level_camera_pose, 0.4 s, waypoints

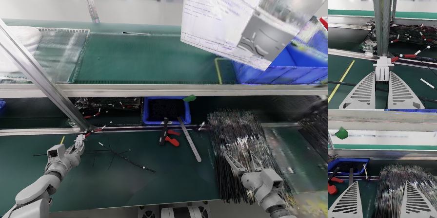R 413 626 193, -3 40 91, 100 -3 4, 119. L -442 729 251, -19 64 74, 97 0 25, 36. Camera 830, 5 81 59, 100 -6 0
R603656298497540591600497504119 L389682313481564574597500525036

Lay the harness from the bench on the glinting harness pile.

L392681313481564574597500524000
